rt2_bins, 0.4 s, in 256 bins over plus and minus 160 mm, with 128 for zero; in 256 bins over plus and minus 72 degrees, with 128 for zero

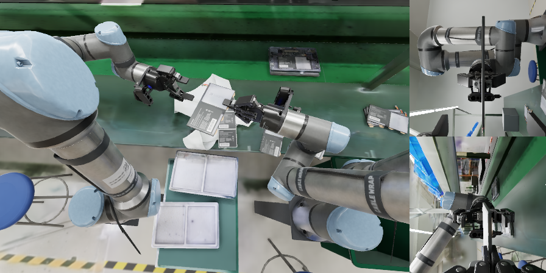R 330 -20 292, 37 92 -11, -4 -10 -99, 5. L 380 101 278, -37 -92 10, -4 -10 -99, 87. Camera 51 15 753, 33 6 -94, 7 -100 -4

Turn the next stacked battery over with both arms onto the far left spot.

0 128 128 128 128 128 128 254 125 122 129 128 128 128 44
